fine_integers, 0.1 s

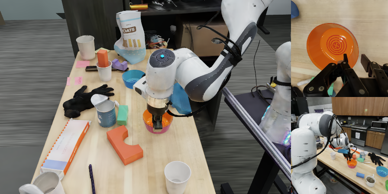R 534 -34 58, -4 -23 -97, 19 96 -23, 36. Camera 730 610 716, -19 -77 -61, -97 24 -1
53367,-3404,5804,-2975,-30918,3626,3593

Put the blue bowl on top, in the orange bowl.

53269,-5309,11008,-3030,-30782,3721,3553
